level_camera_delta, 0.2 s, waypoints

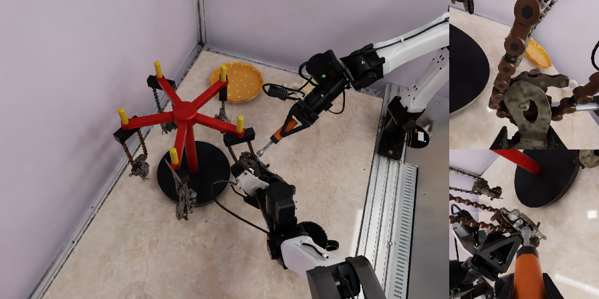R 162 700 519, -67 60 -43, 25 73 64, 24. L 86 767 442, -23 27 94, 69 -63 35, 35. Camera 885, 0 83 55, 100 0 0

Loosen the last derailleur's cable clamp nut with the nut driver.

R501502499501500499476 L501500500500500500466
